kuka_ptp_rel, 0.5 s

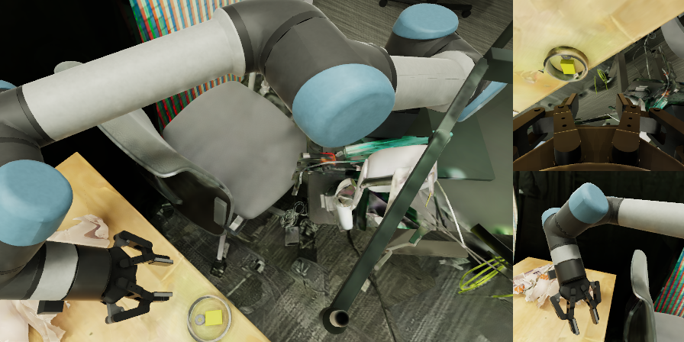R joints -147 -26 26 -51 -75 17, 483 544 108, -66 -11 -75, 17 -98 0, 45. Camera 320 628 689, 3 -46 -89, -100 -7 1

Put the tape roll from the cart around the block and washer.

PTP_REL {A1 -0.02, A2 -0.04, A3 0.09, A4 -0.01, A5 -0.01, A6 -0.01}
GRIP(45.2)
